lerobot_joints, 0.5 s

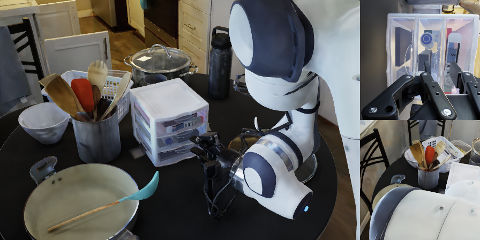R joints 4 33 -17 -138 153 103 -76, 628 -43 104, 95 27 -14, 13 4 99, 34. Camera -49 302 702, 76 -33 -56, -40 -91 0
{"j1.pos": 4.0, "j2.pos": 33.0, "j3.pos": -16.7, "j4.pos": -137.7, "j5.pos": 153.0, "j6.pos": 103.1, "j7.pos": -76.2, "grip.pos": 38}

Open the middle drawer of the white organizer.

{"j1.pos": 4.1, "j2.pos": 34.1, "j3.pos": -16.2, "j4.pos": -134.5, "j5.pos": 153.5, "j6.pos": 105.1, "j7.pos": -75.4, "grip.pos": 39}
